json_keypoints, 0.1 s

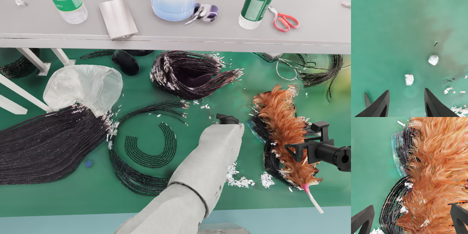R 589 -215 168, 52 11 -85, 21 -98 0, 89. L 646 78 43, 6 -1 -100, -25 -97 0, 40. Base. Camera 450 295 758, 41 -5 -91, -4 -100 4
{"right": {"points": [527.5, -228.4, 269.8, 578.1, -161.6, 168.2, 600.7, -267.9, 167.7]}, "left": {"points": [638.8, 80.1, 163.1, 638.8, 49.0, 43.3, 653.7, 107.6, 43.4]}, "base": [0.0, 0.0, 0.000]}

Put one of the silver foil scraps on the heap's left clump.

{"right": {"points": [527.4, -228.5, 269.8, 578.0, -161.2, 168.1, 600.7, -268.4, 167.6]}, "left": {"points": [640.2, 76.6, 158.5, 640.3, 45.3, 38.8, 655.5, 103.1, 38.7]}}
